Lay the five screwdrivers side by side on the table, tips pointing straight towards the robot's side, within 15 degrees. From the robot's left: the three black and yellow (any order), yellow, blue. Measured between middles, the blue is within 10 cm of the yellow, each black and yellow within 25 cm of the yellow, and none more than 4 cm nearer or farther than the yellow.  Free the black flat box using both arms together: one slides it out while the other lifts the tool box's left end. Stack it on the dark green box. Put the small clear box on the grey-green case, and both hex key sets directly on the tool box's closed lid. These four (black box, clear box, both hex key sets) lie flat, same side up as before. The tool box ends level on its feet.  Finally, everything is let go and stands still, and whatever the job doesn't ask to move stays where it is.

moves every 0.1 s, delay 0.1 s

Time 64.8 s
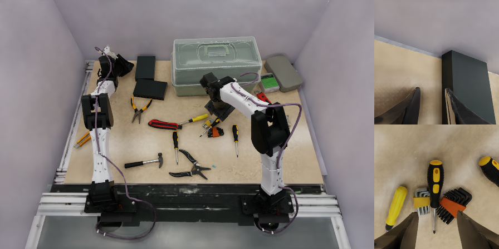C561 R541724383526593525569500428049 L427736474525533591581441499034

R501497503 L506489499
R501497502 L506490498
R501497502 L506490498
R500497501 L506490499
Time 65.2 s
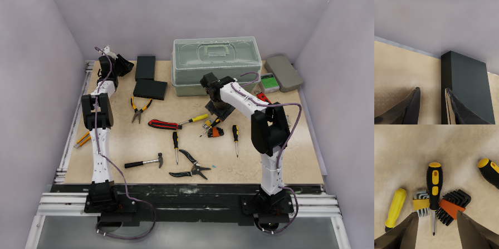C561 R541724384527593526569500427049 L428735474524533591581441500034

R500497501 L505492500
R499498500 L502497500
R499498500 L499503499
R499498500 L498507499
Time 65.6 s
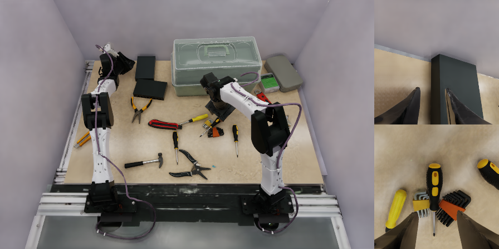C561 R541724384527593526568500427049 L429731474524530592581442498034

R500498500 L498507499
R500498500 L499506499
R500498500 L499506499
R500498500 L500506499
R500498500 L500506499
R500498500 L500506499
R500498500 L500506499
R500498500 L501505499
L501505499
L501505499
L500505499
L500505499
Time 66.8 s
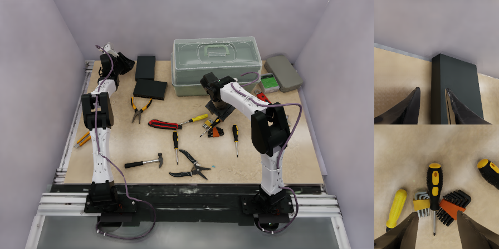C561 R541724384527593526568501427049 L429732474524531592581441499034

L500505499
L500504500
L500504500
L506503499
L513502499499501500500
L518501499
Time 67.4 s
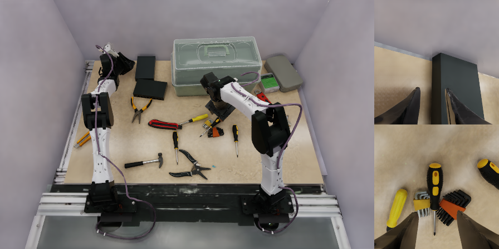C561 R541724384527593526568501427049 L430732474524531592581441499034

L522501499499502500500
L520501499
L516502499
L507513496497500500500
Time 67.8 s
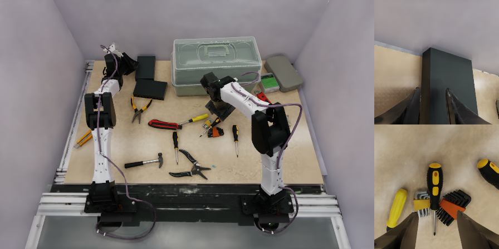C561 R541724384527593526568501427049 L436733474526532591581442497034

L501525493494499500500
L498535490492499500500
L498543488490499500500
L499550486488499501500
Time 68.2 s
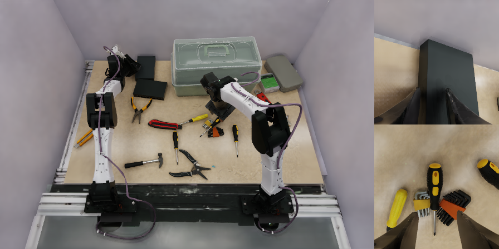C561 R541724384527593526568501427049 L438736472526535590581441499034

L499559483486499501500
L499558483486499501500
L498558483486499501500
L483558484487499501500
L468557484487499500500
L455557485487499500500
L457557484486498501500
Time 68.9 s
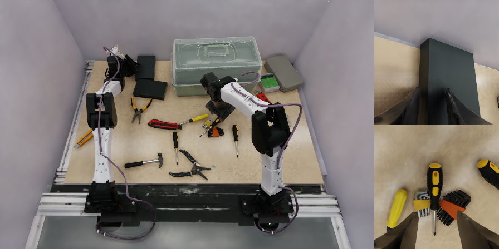C561 R541724384527593526568501427049 L437736472529533590580440497035

L445557485485496501500
L453557484485495502500
L464557484485496502500
L459556483485496502500
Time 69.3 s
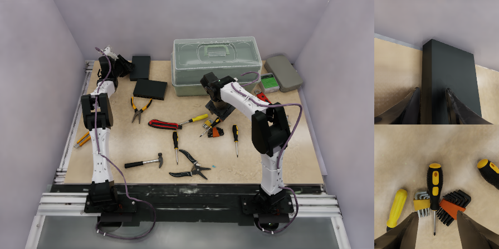C561 R541724384527593526568501427049 L427736473528533590579439497036

L452556484485497502500
L454556484485497502500
L458556484485496503500
L452556482485495503500
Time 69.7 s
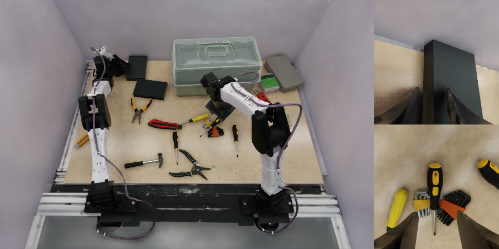C561 R541724384527593526568501427049 L421736473529533590579439497036

L448556483485496502500
L456556484486496502500
L462556483485496501500
L469556482485495502500
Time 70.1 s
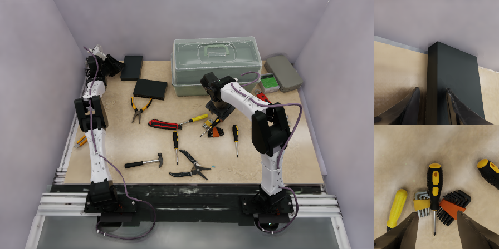C561 R541724384527593526568501427049 L414736474529532590579439497036

L477556482485496502500
L484545485488496502500
L487534488490497502500
L491522491492497502500
L494512493495498502500
L497502496497498502500
L500491498499498502500
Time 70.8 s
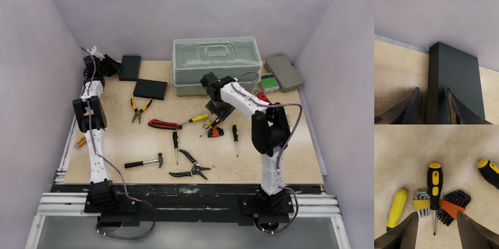C561 R541724384527593526568501427049 L412736474528533590579439497036

L503484496501501504504
L507478493502503506500
L509478490503505507519
L510477489504507507516
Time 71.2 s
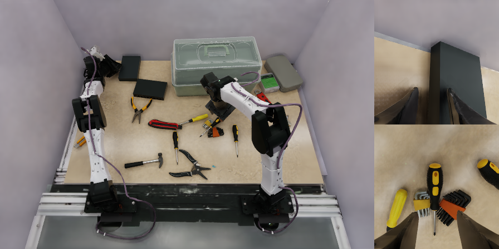C561 R541723384527593526568501427049 L412736472526535590581442499043

L512476490505508507512
L511478491505508506500
L512477491505509506500
L513477491505509505500
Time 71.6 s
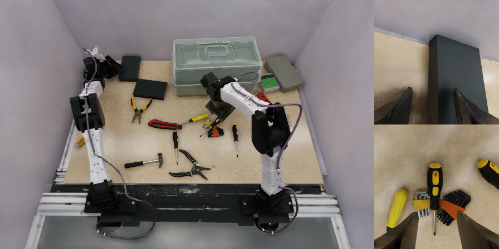C561 R541723384527593526568501427049 L413736469528535589585447495055

L514477491505509504500
L512476494505508503500
L511476497504507502500
L510476499504506501500
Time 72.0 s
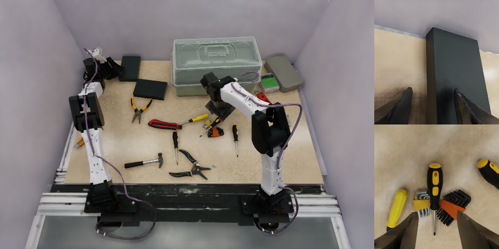C561 R541723384527593526568501427049 L414736467530536589586450491055

L510476499504505500500
L510476499504505499500
L510476499504505499500
L509476500504504499500
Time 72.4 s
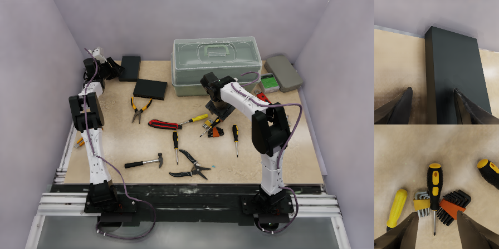C561 R541723384527593526568501427049 L414736467531536588586450490055

L507477501504503500500
L504478503504502500500
L502482504504501501500
L500490503
